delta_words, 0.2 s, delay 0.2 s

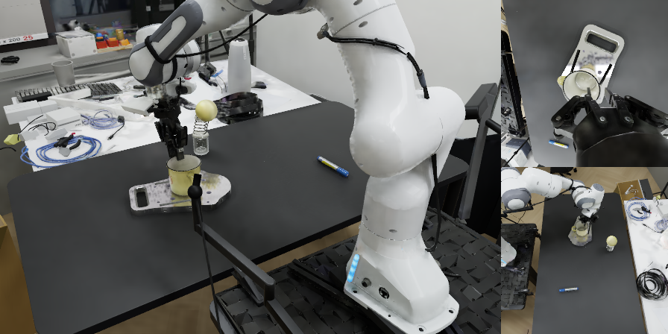R -209 571 1056, 12 98 -15, -63 19 75, 39. Camera 683, 0 50 87, 100 0 0

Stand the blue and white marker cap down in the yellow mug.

R right 77 up 60 away 26 tipnear 6 ccw 13 tipleft 2 open 1
